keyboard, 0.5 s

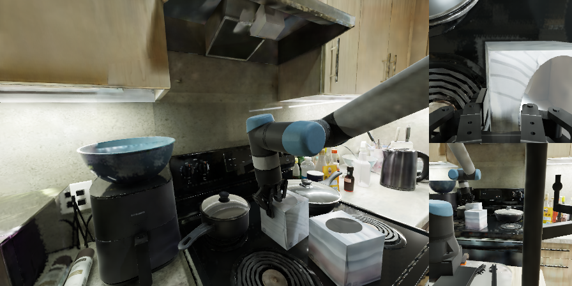R 174 292 478, 17 98 8, 87 -19 45, 27. Camera 417, -1 14 99, 100 6 0

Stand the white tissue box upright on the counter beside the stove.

> r7
